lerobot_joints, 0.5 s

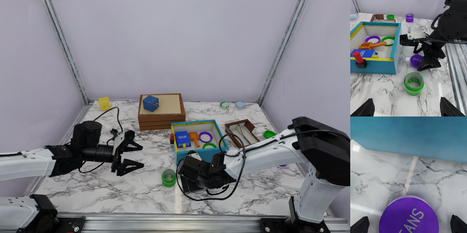R joints 72 102 52 -22 24 52, 179 -90 20, 48 13 -87, 27 -96 0, 89. L joints -38 64 25 13 39 16, 185 120 161, 17 -92 -35, -98 -19 3, 77. Camera -180 1 658, 76 -1 -64, 0 -100 1
{"right_j1.pos": 71.6, "right_j2.pos": 102.3, "right_j3.pos": 52.4, "right_j4.pos": -22.2, "right_j5.pos": 24.0, "right_j6.pos": 51.9, "right_grip.pos": 94, "left_j1.pos": -37.7, "left_j2.pos": 64.4, "left_j3.pos": 25.1, "left_j4.pos": 12.5, "left_j5.pos": 38.7, "left_j6.pos": 15.5, "left_grip.pos": 81}

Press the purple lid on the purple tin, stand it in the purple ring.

{"right_j1.pos": 71.6, "right_j2.pos": 101.0, "right_j3.pos": 53.4, "right_j4.pos": -25.9, "right_j5.pos": 23.9, "right_j6.pos": 51.9, "right_grip.pos": 52, "left_j1.pos": -37.7, "left_j2.pos": 64.4, "left_j3.pos": 25.1, "left_j4.pos": 12.5, "left_j5.pos": 38.7, "left_j6.pos": 15.5, "left_grip.pos": 81}
